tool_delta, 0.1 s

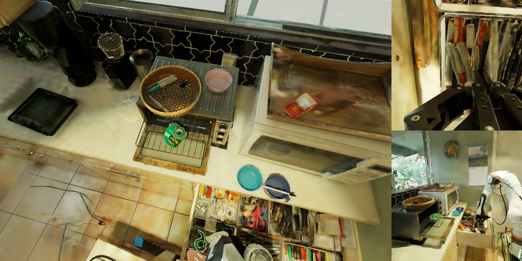R 256 1010 -115, 17 98 -5, 18 1 98, 7. Camera 882, 0 89 46, 100 0 0

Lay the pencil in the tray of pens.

R477515505500497504493
